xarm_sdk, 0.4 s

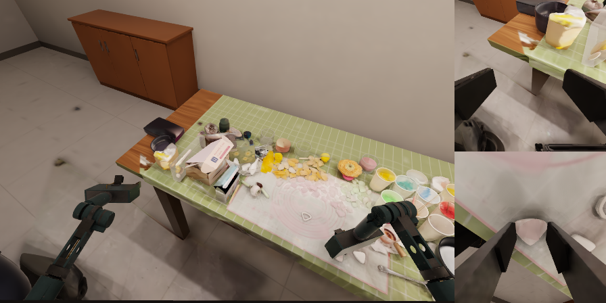R 370 -395 24, 0 0 -100, 30 -95 0, 36. L 608 404 93, 76 0 -65, 0 -100 -1, 80. Base. Camera 105 0 824, 69 0 -73, 0 -100 0
right.set_servo_cartesian([370.5, -394.8, 23.9, -180.0, -0.1, 17.6])
right.set_gripper_position(381)
left.set_servo_cartesian([607.8, 403.9, 92.8, -179.1, -49.1, -0.8])
left.set_gripper_position(849)
base.move(0.0, 0.0, 0.0)

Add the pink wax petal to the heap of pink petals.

right.set_servo_cartesian([370.0, -394.1, 20.4, -180.0, 0.0, 17.8])
right.set_gripper_position(370)
left.set_gripper_position(840)
